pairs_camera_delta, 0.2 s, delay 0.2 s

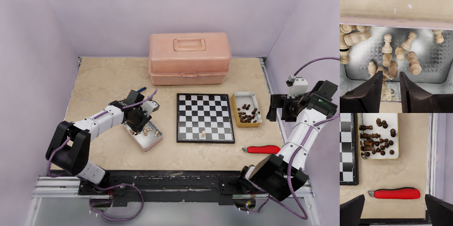R 444 10 831, 0 -10 100, 100 -1 0, 89. L -149 70 996, 25 23 94, 70 63 -33, 25. Camera 956, 0 -49 -87

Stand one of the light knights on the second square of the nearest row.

R: position x=+0 y=+0 z=+0 | L: position x=-3 y=+9 z=+9 rotation rx=-0.8 ry=-0.6 rz=+0.2 grip=-1
